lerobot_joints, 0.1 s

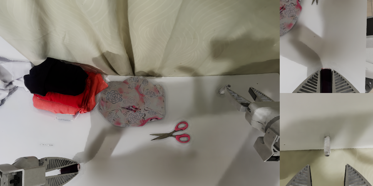R joints -82 -74 -12 -129 -78 33 51, 577 -297 118, 75 -1 -66, 1 100 -1, 70. L joints 119 81 -19 -122 -28 27 -58, 358 232 39, 11 -51 -86, -98 -19 -1, 21. Camera 383 36 629, 35 -3 -94, -2 -100 2
{"right_j1.pos": -82.4, "right_j2.pos": -73.6, "right_j3.pos": -11.7, "right_j4.pos": -129.3, "right_j5.pos": -77.8, "right_j6.pos": 32.8, "right_j7.pos": 51.3, "right_grip.pos": 58, "left_j1.pos": 118.8, "left_j2.pos": 81.4, "left_j3.pos": -19.3, "left_j4.pos": -122.2, "left_j5.pos": -27.7, "left_j6.pos": 27.4, "left_j7.pos": -58.0, "left_grip.pos": 18}

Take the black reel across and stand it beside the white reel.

{"right_j1.pos": -82.4, "right_j2.pos": -73.6, "right_j3.pos": -11.7, "right_j4.pos": -129.3, "right_j5.pos": -77.8, "right_j6.pos": 32.8, "right_j7.pos": 51.3, "right_grip.pos": 58, "left_j1.pos": 119.6, "left_j2.pos": 78.8, "left_j3.pos": -26.0, "left_j4.pos": -125.3, "left_j5.pos": -26.3, "left_j6.pos": 32.6, "left_j7.pos": -63.9, "left_grip.pos": 11}
